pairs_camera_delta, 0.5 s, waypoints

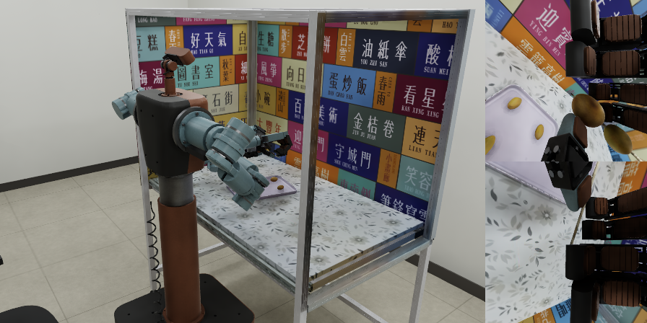R 160 -19 1903, 20 95 23, -97 23 -9, 4, tips -66 -82 96, -68 -96 101, -43 -100 95, -14 -81 62, 5 -92 52. L 110 -48 2050, 67 61 43, 74 -60 -31, 17, tips -67 83 98, -71 113 107, -46 118 104, -12 83 62, 8 92 53. Camera 851, 0 -94 -34

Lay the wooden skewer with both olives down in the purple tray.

R: position x=+0 y=+0 z=+0 rotation rx=+0.2 ry=-0.3 rz=+0.1 grip=-3 thumb thumb_x=-1 thumb_y=+0 thumb_z=+1 index index_x=+0 index_y=-1 index_z=+0 middle middle_x=+0 middle_y=+0 middle_z=+0 ring ring_x=+0 ring_y=+0 ring_z=+0 little little_x=+0 little_y=+0 little_z=+0 | L: position x=+1 y=+2 z=-4 rotation rx=-0.1 ry=+0.2 rz=+0.0 grip=-5 thumb thumb_x=+0 thumb_y=+0 thumb_z=+0 index index_x=+0 index_y=+0 index_z=+0 ring ring_x=+0 ring_y=+0 ring_z=-1 little little_x=+0 little_y=+0 little_z=+0
